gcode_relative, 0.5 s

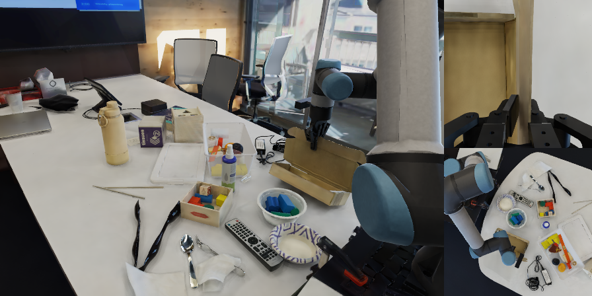R 501 -350 162, -2 0 -100, -4 -100 0, 6. Camera 34 550 618, 65 -61 -45, -67 -74 3

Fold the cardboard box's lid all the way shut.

G91 G1 X2.5 Y53.6 Z-26.0 A-28.6 B1.4 C-0.1 S46.0
